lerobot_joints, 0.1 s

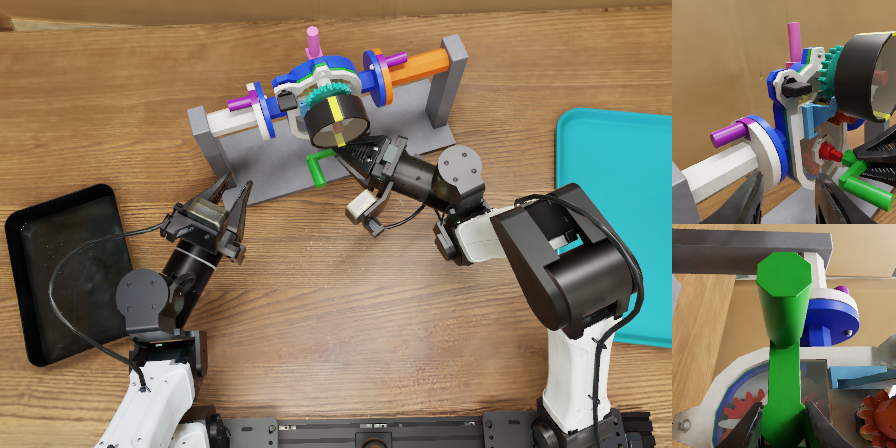R joints 23 122 49 75 -41 -90, 410 47 158, 44 90 3, -4 -2 100, 20. L joints 4 64 10 59 30 5, 319 181 240, 89 -45 9, -44 -89 -13, 26. Camera 30 42 908, 33 2 -94, -2 -100 -2
{"right_j1.pos": 22.8, "right_j2.pos": 122.3, "right_j3.pos": 48.8, "right_j4.pos": 74.8, "right_j5.pos": -40.6, "right_j6.pos": -90.4, "right_grip.pos": 21, "left_j1.pos": 3.7, "left_j2.pos": 63.7, "left_j3.pos": 9.6, "left_j4.pos": 58.9, "left_j5.pos": 30.4, "left_j6.pos": 5.1, "left_grip.pos": 28}

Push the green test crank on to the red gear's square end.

{"right_j1.pos": 22.9, "right_j2.pos": 122.8, "right_j3.pos": 49.5, "right_j4.pos": 74.1, "right_j5.pos": -40.0, "right_j6.pos": -90.1, "right_grip.pos": 8, "left_j1.pos": 3.7, "left_j2.pos": 63.7, "left_j3.pos": 9.6, "left_j4.pos": 58.9, "left_j5.pos": 30.4, "left_j6.pos": 5.1, "left_grip.pos": 29}
